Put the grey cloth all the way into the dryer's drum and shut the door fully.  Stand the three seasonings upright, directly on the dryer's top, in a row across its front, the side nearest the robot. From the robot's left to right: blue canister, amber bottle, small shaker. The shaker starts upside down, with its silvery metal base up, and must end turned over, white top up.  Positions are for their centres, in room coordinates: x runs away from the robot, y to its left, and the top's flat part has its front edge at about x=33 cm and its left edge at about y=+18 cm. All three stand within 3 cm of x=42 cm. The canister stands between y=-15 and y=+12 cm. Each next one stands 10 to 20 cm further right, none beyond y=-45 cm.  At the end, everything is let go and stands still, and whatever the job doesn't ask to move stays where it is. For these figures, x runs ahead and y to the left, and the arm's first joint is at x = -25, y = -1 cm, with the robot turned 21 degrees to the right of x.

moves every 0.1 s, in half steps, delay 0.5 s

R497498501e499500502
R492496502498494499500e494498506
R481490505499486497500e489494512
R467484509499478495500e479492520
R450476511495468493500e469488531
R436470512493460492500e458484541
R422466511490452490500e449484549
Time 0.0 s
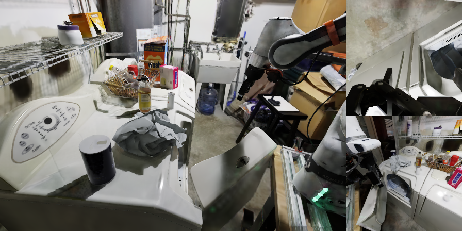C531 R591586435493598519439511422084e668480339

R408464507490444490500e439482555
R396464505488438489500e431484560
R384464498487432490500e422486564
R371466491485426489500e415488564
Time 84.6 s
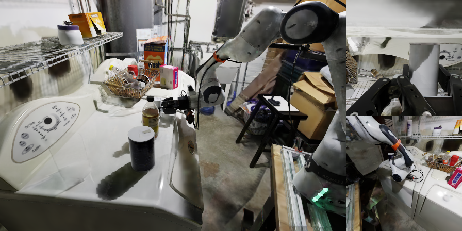C531 R484605435402519489512500401041e600502389

R500520500
R499514502
R498508503
R498502503502500501540
R498498503502500501540
R501498503502502501540
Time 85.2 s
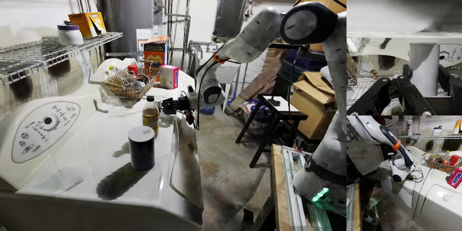C531 R484607435402519488512500401041e600502389

R501502503500502500536
R502504501500502500527
R502504501500502500517
R502504501500502500509
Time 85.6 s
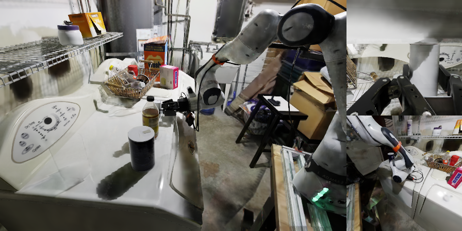C531 R484608435402519488512500401045e599503390

R502504501
hold
hold
hold
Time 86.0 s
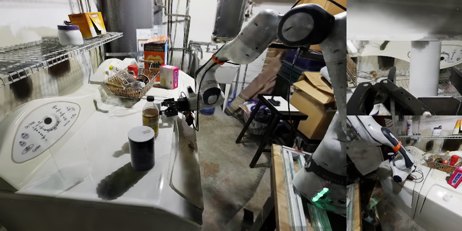C531 R483607435402518488512500401080e599503390

hold
hold
hold
R542490503
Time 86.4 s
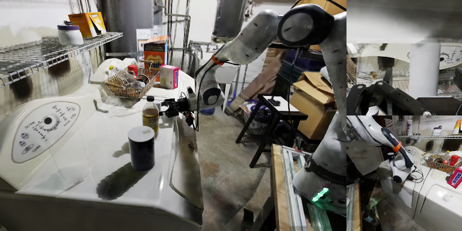C531 R484608435402519488512500401084e599503390

R581482507
R611460511e554444478
R631436508e570430466
R633416500
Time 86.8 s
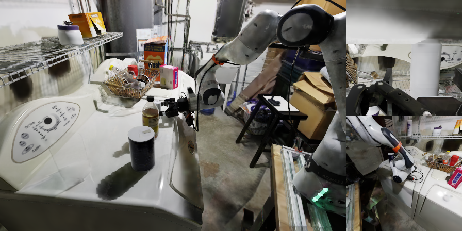C531 R484608436402518489512500401084e600503390

R631404492498494499500
R593422482497494498500
R560444476496494500500
R529468473494494499500
